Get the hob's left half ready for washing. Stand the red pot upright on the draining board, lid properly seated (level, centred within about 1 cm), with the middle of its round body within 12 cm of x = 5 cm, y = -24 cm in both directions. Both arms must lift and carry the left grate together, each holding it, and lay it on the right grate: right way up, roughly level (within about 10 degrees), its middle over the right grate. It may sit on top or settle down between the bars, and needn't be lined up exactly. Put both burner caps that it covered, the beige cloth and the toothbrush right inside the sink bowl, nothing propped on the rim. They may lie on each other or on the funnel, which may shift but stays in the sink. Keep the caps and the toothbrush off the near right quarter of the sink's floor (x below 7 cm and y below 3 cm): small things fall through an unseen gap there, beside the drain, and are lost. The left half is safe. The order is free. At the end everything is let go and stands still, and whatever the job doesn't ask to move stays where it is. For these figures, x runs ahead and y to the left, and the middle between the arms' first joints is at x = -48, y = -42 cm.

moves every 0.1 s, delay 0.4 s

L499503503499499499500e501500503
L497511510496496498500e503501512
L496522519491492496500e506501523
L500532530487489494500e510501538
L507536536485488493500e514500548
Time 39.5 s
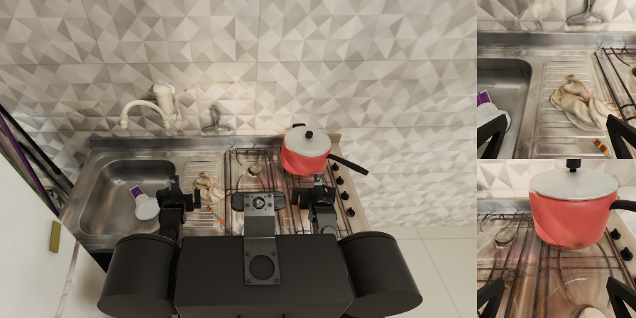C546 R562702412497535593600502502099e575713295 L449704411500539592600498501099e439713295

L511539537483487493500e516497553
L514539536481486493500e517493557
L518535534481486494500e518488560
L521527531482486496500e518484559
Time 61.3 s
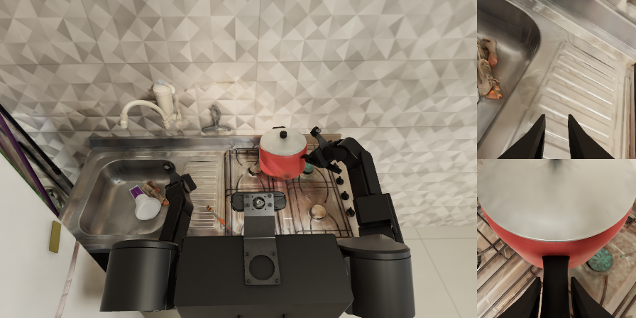C546 R566698441451575546572505569029e608682347 L445722433495561579587464533022e431707323

R456464502510500504490 L499492461507500494500
R463465501510497504490 L499502470502500495500
R462465500510497504490 L498498473503500496500
R464464502510501503490 L499490473506500494500
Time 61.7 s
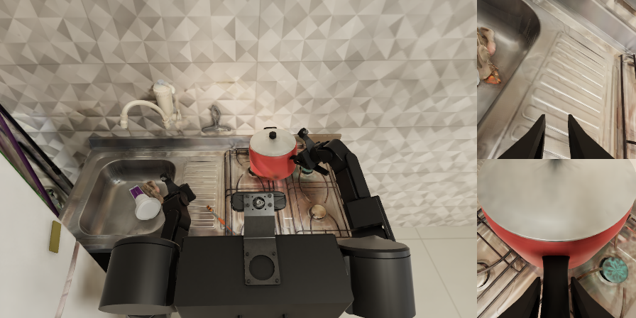C546 R555698440453575547574504568029e604685348 L446721422500557582585457530022e431710310

R457464502511501503490e483502511 L499494461505500494500
R463464500511497504490e491497510 L498502471502499496500
R461465498510496503490 L498497476503499496500
R461465501509500504490 L499491475506500495500
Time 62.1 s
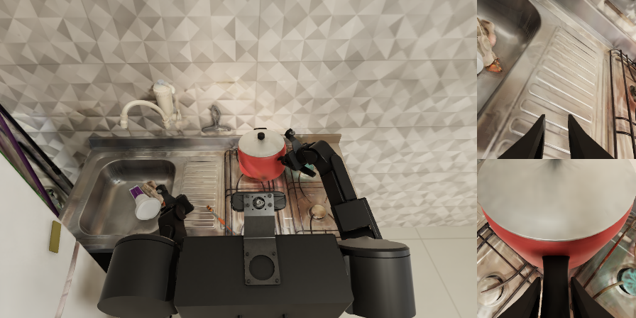C546 R543698439454575548575503566029e597689349 L447720411505551586583450526022e431711296

R455466501510500504490 L499494464504500495500
R464467500509498504490 L499503472500499496500
R463467498509498505490 L499497485502499497500
R463467500509500504490e483498511 L500492491504499497500
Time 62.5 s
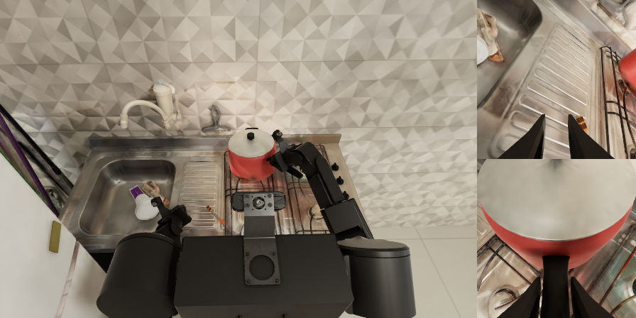C546 R533698438455574549576502565029e592690351 L447721401507548588580445523022e431710285

R456468499509500504490e478497513 L499495487503499497500
R465467499509497503490 L499501487
R462466499508497504490 L498500493
R462466501509500504490 L499496499
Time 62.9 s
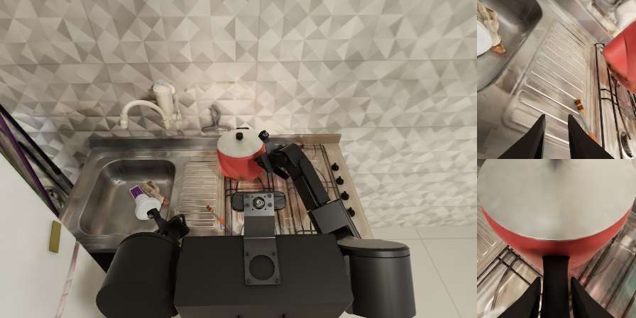C546 R521697437456574551577502564029e584693353 L447720391510544589578441520022e432707273

R456466502509501504490 L499496499
R465466501508498505490 L500497499
R464466501508498505490 L500497499
R464466504509501505490 L500498499
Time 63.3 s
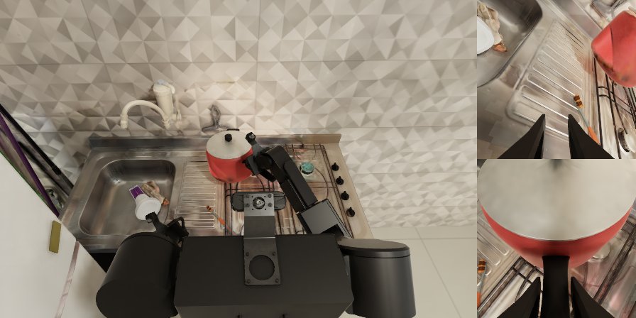C546 R510698435457574552578501562029e577693355 L447720388511543590577439519022e432706269

R456465504509501505490e475489516
R464464502509498505490e486487517
R464464502510498504490
R463464504509501505490
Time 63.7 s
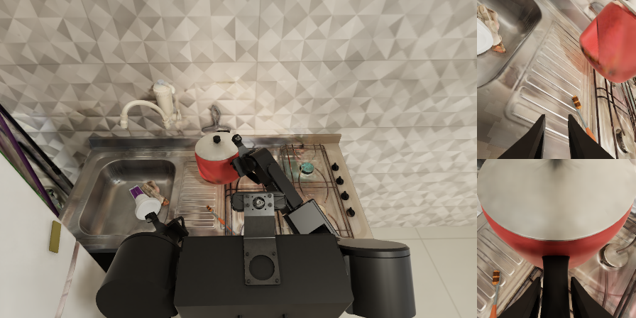C546 R497698434460575553580501560029e567694356 L447719388511542590577439519022e432706269

R455464504509501505490
R463462502509498505490e484485517
R464468502509497505490e487485516
R467476506510499503490
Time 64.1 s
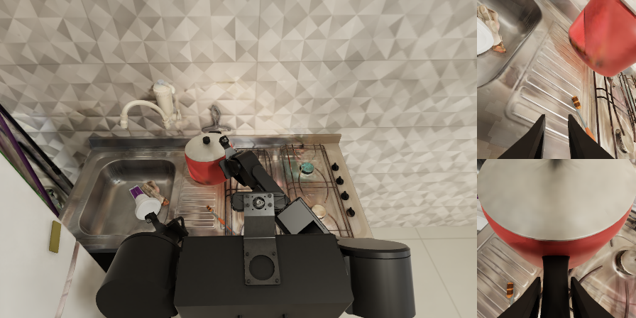C546 R487699432461575554581500558029e561693358 L447719388511542590576438519022e433706269

R473480508508501504490
R475490503506499504490
R478494502507498504490e495493507
R483487502507498504490e500491510
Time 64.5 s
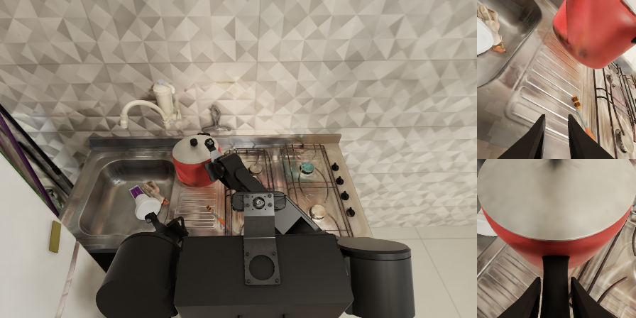C546 R474701431462574555582500557029e553691361 L447719388511542590576438519022e433706269

R489489504506497502490
R495496506505499502490
R498501507504500501490
R498499504e504494507
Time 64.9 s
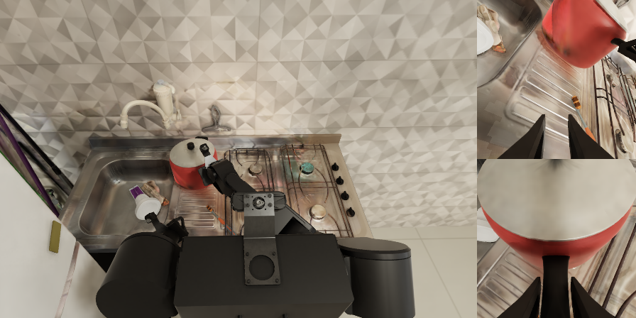C546 R468707431462574556584501555029e549691361 L447719388511542590576438519022e433706269

R499502502e505493508
R501503502
R502504502
R503505503501500499490
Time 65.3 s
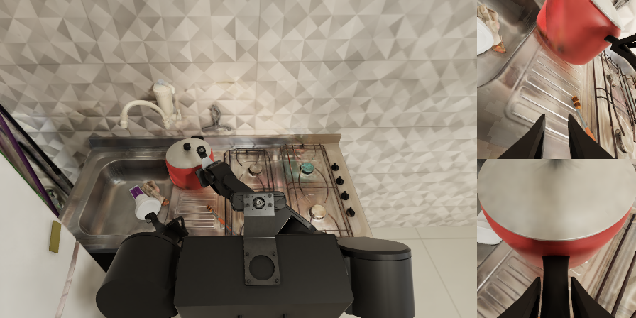C546 R466709432461572558583501556029e548690362 L447719388511542590576438519022e433706269

R504507502
R504508502e506495506
R504509501e507494507
R505506502
